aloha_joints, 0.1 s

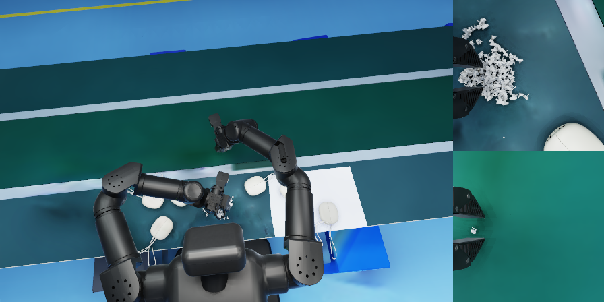R joints -86 -15 104 -54 -134 50 -37, 565 -64 38, 19 6 -98, 28 -96 0, 28. L joints -92 23 -115 -120 159 10 69, 267 -23 56, 0 0 -100, -39 -92 0, 27. Camera 51 -48 1270, 37 -2 -93, -11 -99 -2
[-1.612, 0.405, -2.009, -2.096, 2.782, 0.173, 1.200, 0.25, -1.497, -0.265, 1.821, -0.943, -2.336, 0.868, -0.648, 0.26]

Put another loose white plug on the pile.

[-1.624, 0.408, -1.999, -2.104, 2.795, 0.176, 1.209, 0.26, -1.496, -0.255, 1.826, -0.920, -2.330, 0.876, -0.636, 0.26]
